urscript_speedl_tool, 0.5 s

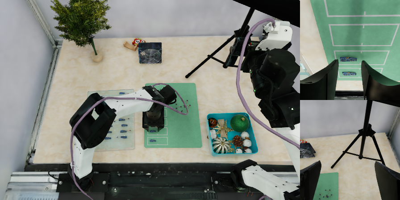R 282 535 469, 7 11 99, 100 4 -8, 86. L -9 933 381, -1 99 12, 100 1 -1, 40. Camera 959, -2 87 49, 100 2 0

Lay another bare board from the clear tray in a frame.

speedl(in_tool([0.000, 0.000, 0.000, 0.00, 0.00, 0.00]), a=5) # right
rq_move(0) # right
speedl(in_tool([-0.018, -0.106, -0.033, 0.01, 0.00, -0.02]), a=5) # left
rq_move(139) # left
